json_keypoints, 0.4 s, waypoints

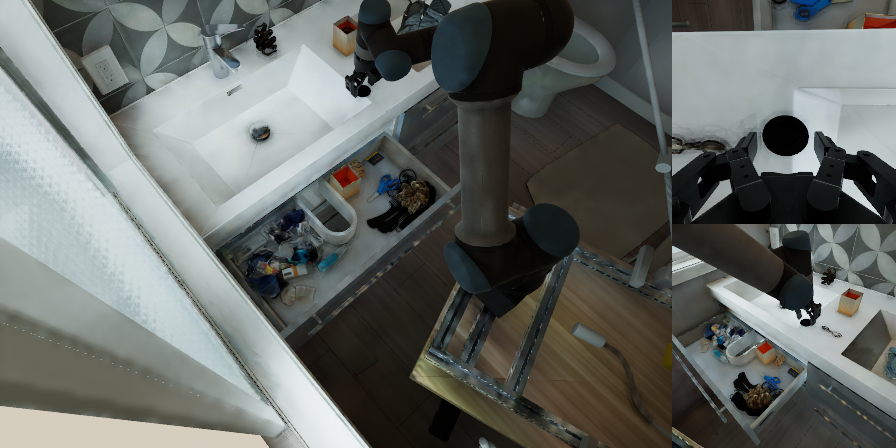R 659 -104 21, 11 -7 -99, 0 100 -7, 58. Camera 4 596 983, 33 -31 -89, -65 -76 2
{"arm": {"points": [645.5, -95.3, 139.6, 659.1, -142.9, 23.5, 658.9, -64.8, 17.9]}}

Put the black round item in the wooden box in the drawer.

{"arm": {"points": [651.3, -33.6, 123.8, 657.4, -120.3, 34.5, 657.4, -60.8, 2.3]}}
